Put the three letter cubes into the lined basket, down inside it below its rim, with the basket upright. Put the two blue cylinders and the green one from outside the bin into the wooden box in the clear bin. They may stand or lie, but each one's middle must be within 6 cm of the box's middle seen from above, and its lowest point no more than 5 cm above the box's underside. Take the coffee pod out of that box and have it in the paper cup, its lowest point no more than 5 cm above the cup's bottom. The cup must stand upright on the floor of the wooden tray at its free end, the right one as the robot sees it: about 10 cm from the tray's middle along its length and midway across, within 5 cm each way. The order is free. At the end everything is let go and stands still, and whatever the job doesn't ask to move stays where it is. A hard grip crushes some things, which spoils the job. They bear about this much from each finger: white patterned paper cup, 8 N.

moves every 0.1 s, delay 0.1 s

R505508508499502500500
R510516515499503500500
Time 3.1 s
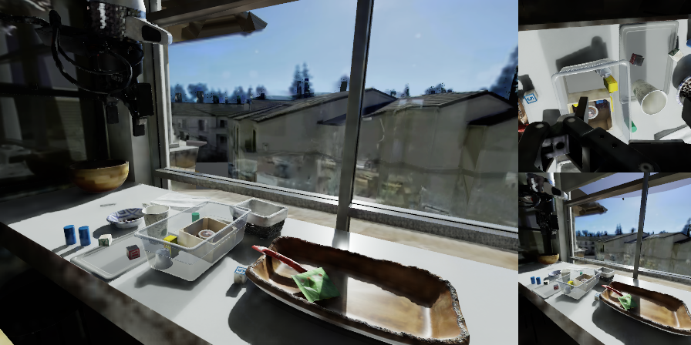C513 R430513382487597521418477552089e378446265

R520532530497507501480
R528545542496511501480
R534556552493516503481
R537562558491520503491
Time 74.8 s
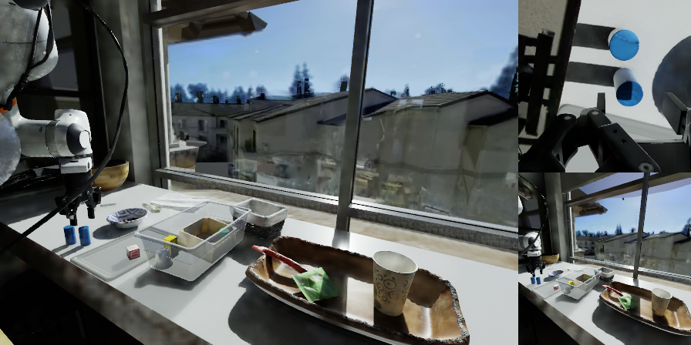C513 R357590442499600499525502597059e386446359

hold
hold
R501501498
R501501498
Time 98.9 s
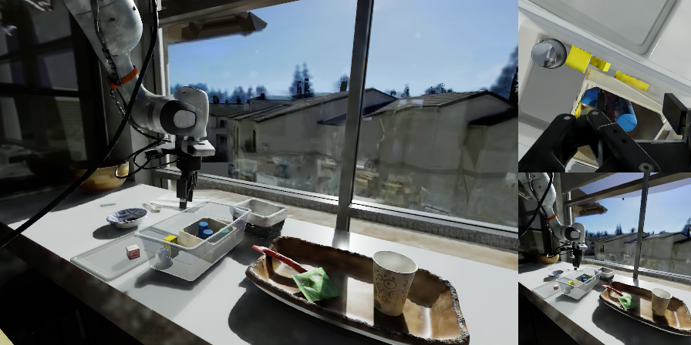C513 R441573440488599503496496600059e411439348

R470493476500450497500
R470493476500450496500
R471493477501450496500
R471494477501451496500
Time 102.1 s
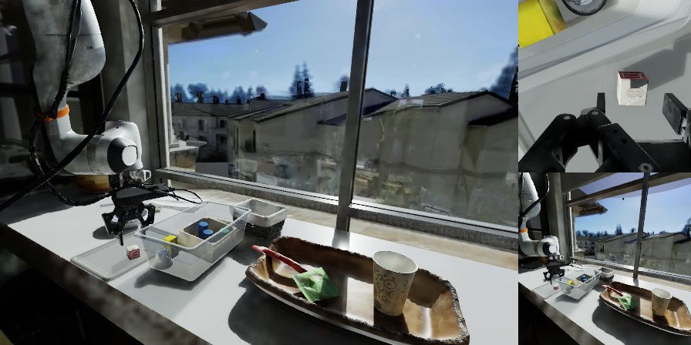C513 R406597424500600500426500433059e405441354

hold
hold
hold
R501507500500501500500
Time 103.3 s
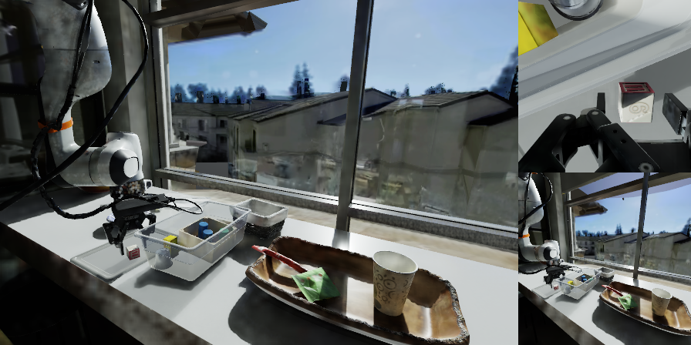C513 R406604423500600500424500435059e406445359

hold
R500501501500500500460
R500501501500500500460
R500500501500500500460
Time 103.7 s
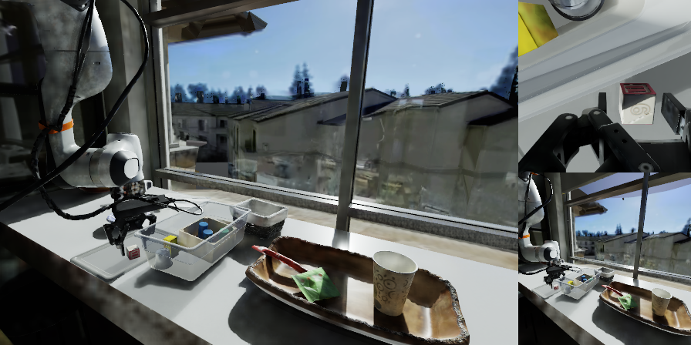C513 R406605423500600500424500435052e406445360

R500500501500500500460
R500500500500500500463
R500500500500500500471
R500501500500500500471
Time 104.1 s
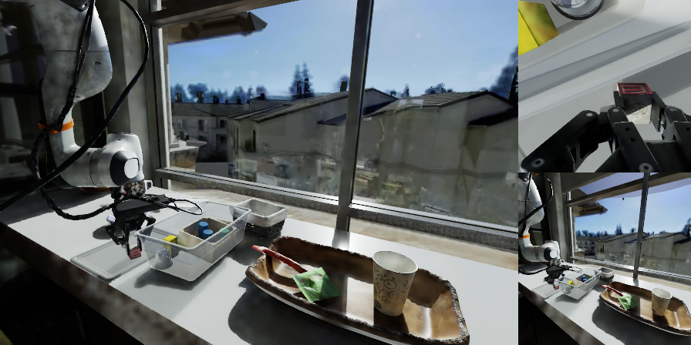C513 R406605424500600500424500435030e406445359

R500501500500500500471
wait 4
R500487498
R500474496
R500447496
R500423494
R508404497499499500490
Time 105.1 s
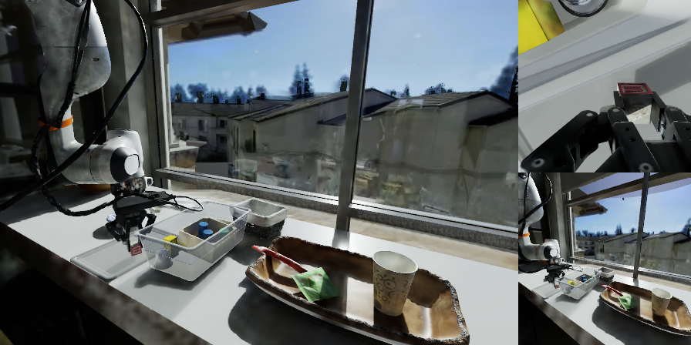C513 R407600425501600501424501435030e405443356

R515395498499498501490
R536408507500496501490
R553426516500495501490
R568455528499494502490
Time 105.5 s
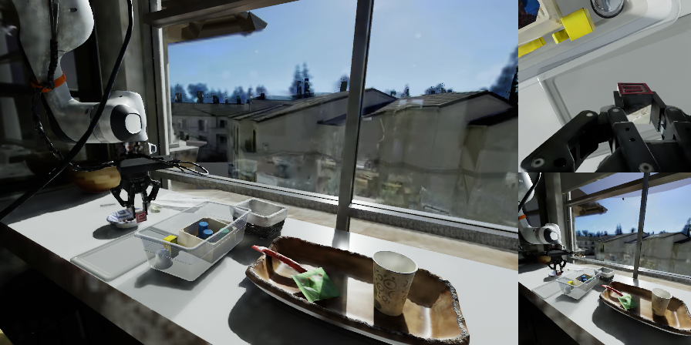C513 R415572430503600503425504435030e405434340

R577480537499493502490
R579497543498493502490
R579507547498492502490
R577511549498492503490
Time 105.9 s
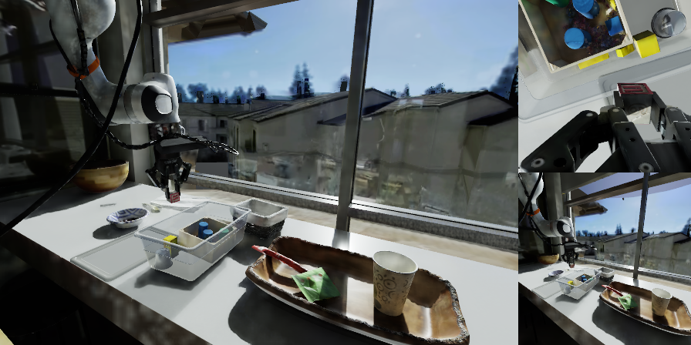C513 R436565440505600505427507432030e409435341

R576510551498492503490
R577508552499492503490
R577506553499492503490
R577506554500492504490
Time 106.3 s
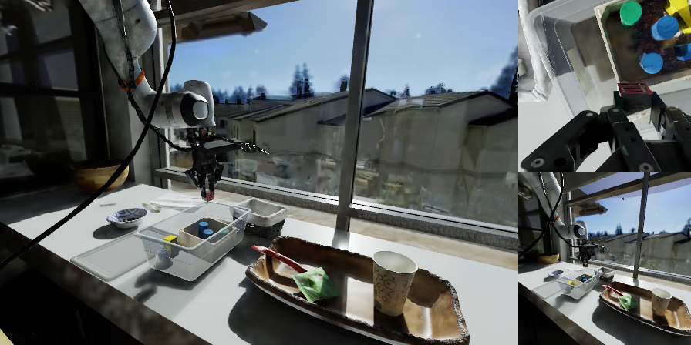C513 R464568455507600505431508428030e419446356

R577506555500492504490
R575509554500493504490
R572512554500493504490
R560518548501494505490
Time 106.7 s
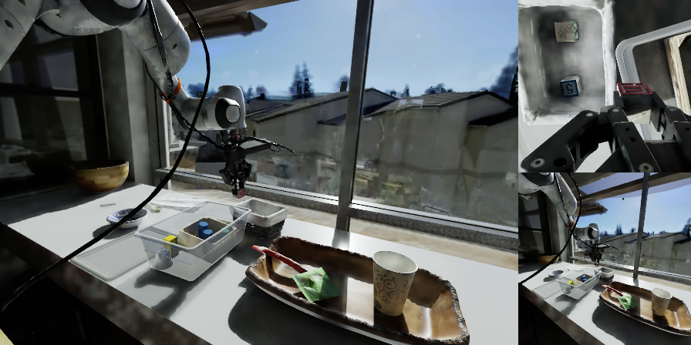C513 R485569466508600505434509425030e428457365

R550523543501494505490
R531525533501495506490
R517524525501496506490
R505515517502496506490
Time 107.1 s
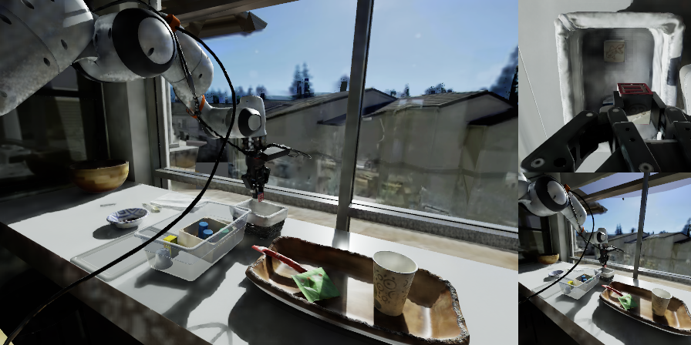C513 R500577475509600504436509424030e436474374

R499505512502497506490
R496496508502497506490
R495491505502497506490
R494491503502497507490
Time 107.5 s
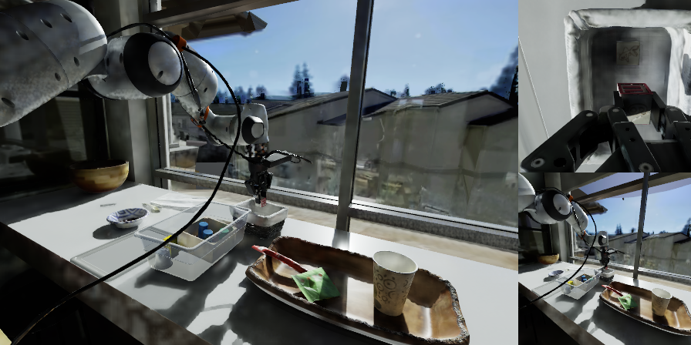C513 R502581478509599504436509423030e437481376

R493493502501497507490
R495494501501497506490
R497497501501498503490
hold
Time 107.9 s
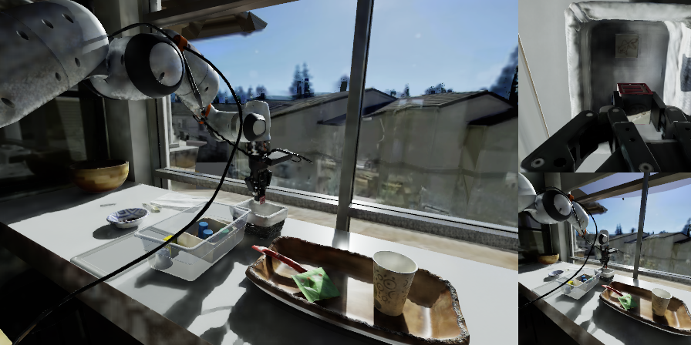C513 R501579479505600505437507422030e438481376

R498502500
R498502500
hold
hold
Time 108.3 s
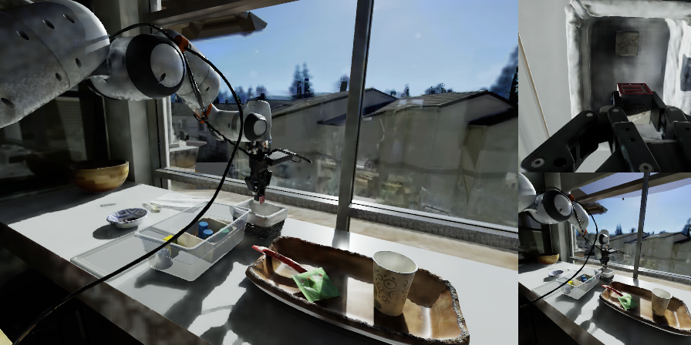C513 R501579479503600506438507422030e439482376

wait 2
R502514501
R503528503
R504546505
R505558508
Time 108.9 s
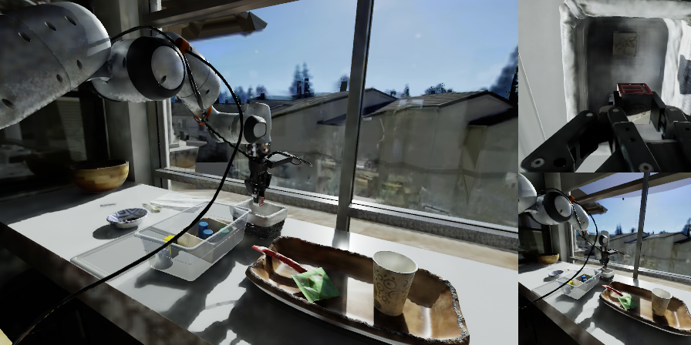C513 R500583478503600505438505422030e439484376

R507555509
R507548510
R507531510
R507516509
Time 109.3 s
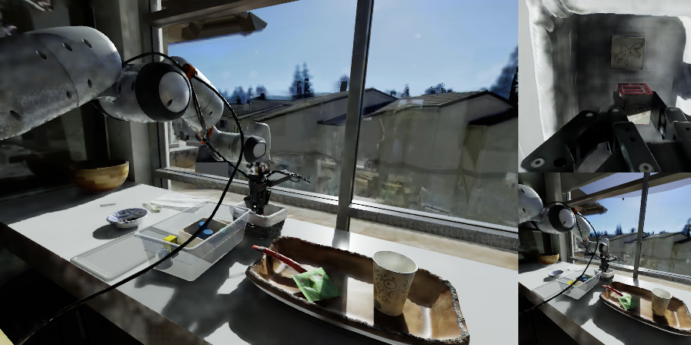C513 R500599478502600504438504422030e440492379

R506505508
R506500506
R505499505502501499514
R505500505502501499507
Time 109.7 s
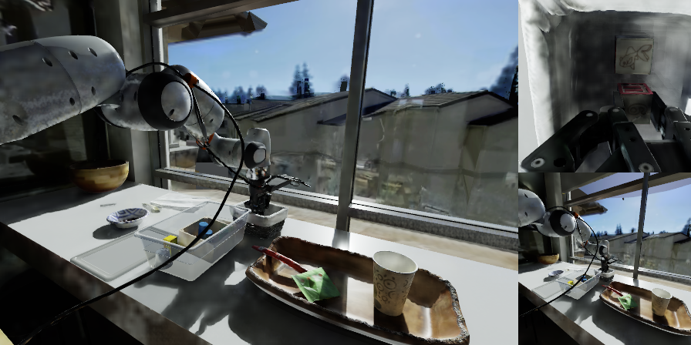C513 R500602479503600504438505422030e441496379

R505500504502501499507
R504500504
R504500504
R503500505
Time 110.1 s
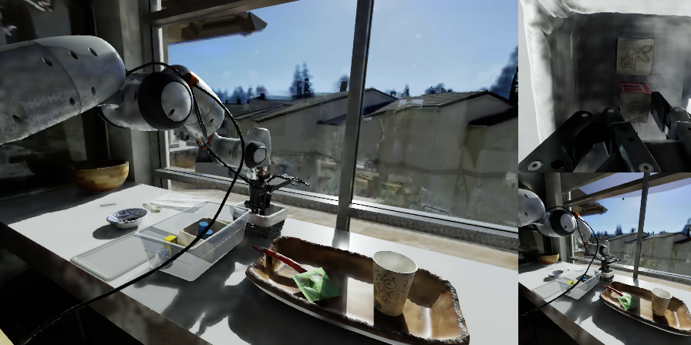C513 R501602479503600504438505422036e441496379

R503501504
R502501503
R501501502
hold
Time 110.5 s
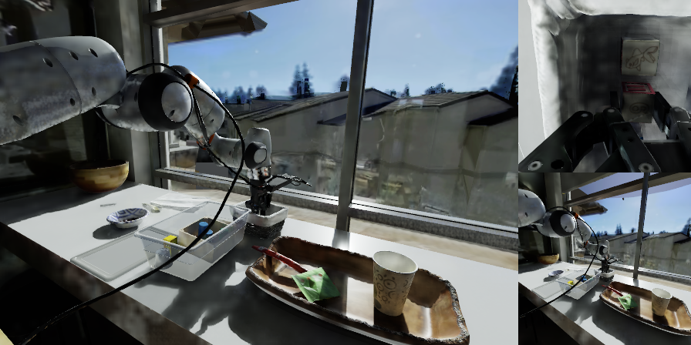C513 R502602480503600506438507422036e441496379

R498486498
R496472495
R495447493
R493425490
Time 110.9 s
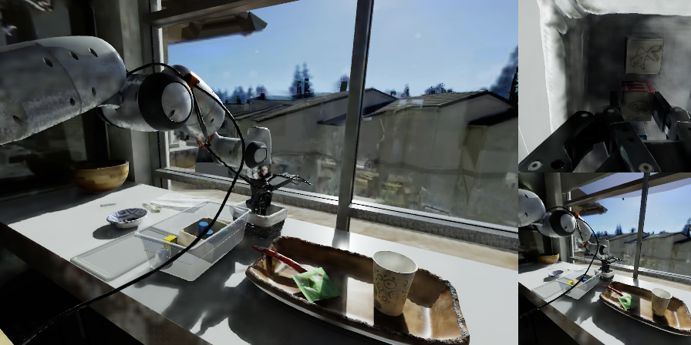C513 R503598482504600508438509422036e441494379

R491419485
R487421480496500502500
R487438479495500502500
R489456481495500502500
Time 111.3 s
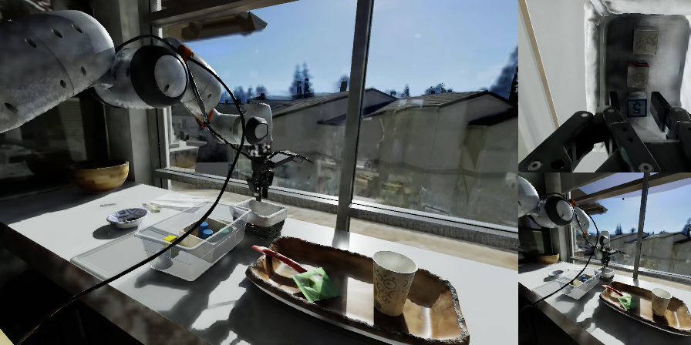C513 R503578483505599510438511422036e439485377

R490477482495500502500
R492491483496500502500
R492498484496500501500
R492499485496500501500
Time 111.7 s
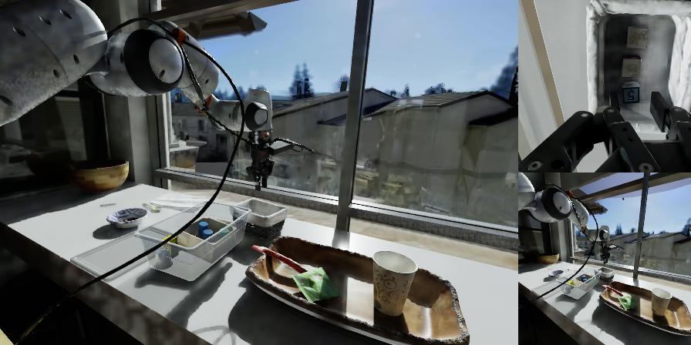C513 R502570482504600509438510422036e439480375

R493498486496500501500
R493496487497500501500
R494496487497500501500
R495496489
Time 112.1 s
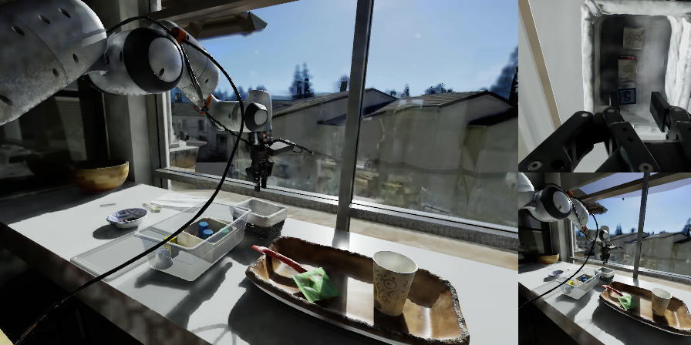C513 R502570481504600508438509422036e438479375

R497498491
R499500495
R500502498
R501503500
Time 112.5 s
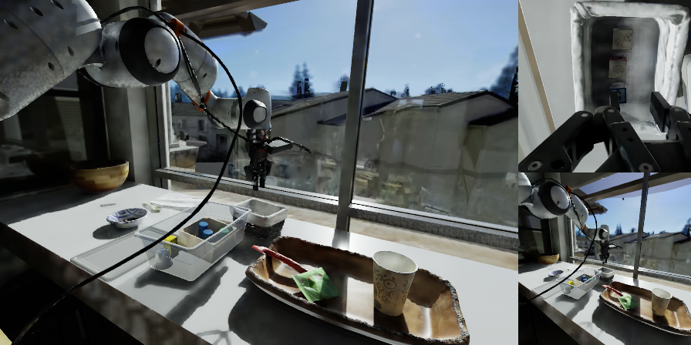C513 R500569478503600506438506422036e438476374

R502502502
R502501502
R502500503
R502500503
R502500503
R502500503
R502500503
R502500503
R502500503
R502501503
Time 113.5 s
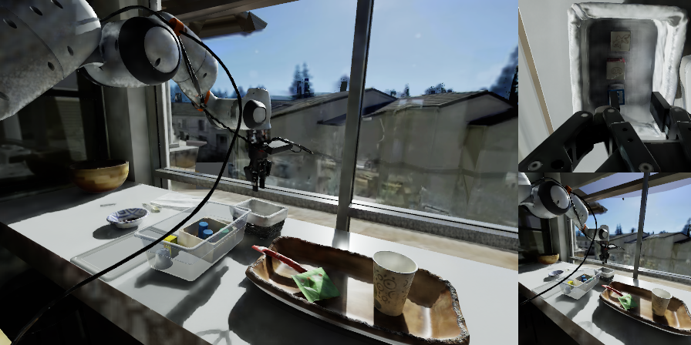C513 R500569478503600505438506422036e438476374

R502501503
R501502502
R501503502
R501503501
R501502501
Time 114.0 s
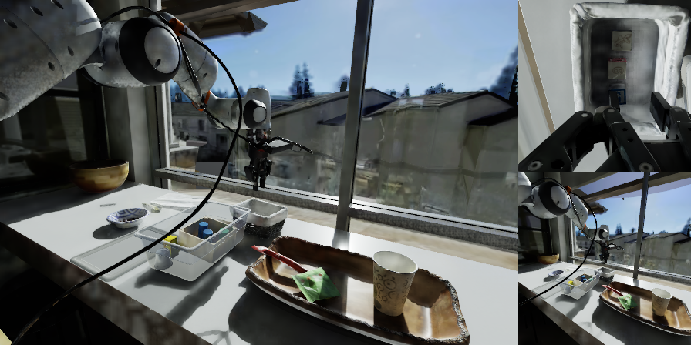C513 R500569478503600506438506422036e438476374

hold
hold
hold
hold
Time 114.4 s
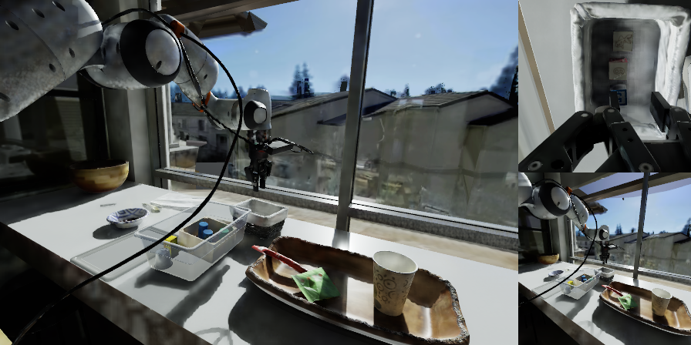C513 R501570478503600506438506422036e438477374

done
